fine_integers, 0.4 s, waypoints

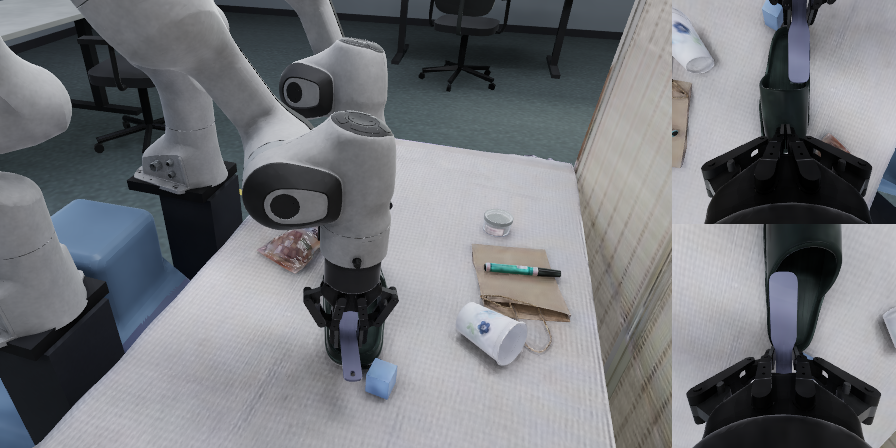R 515 -191 64, -2 0 -100, 94 35 -2, 26. L 468 4 92, 6 -19 -98, -94 -35 1, 1. Camera 657 -711 607, -25 80 -55, 95 31 1
51540,-19059,6420,-17822,-25689,218,2554,46837,438,9210,24801,-17104,2342,126

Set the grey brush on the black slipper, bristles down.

52778,-18570,5039,-18000,-25695,-5,5,47331,-228,8233,24801,-17200,2509,20
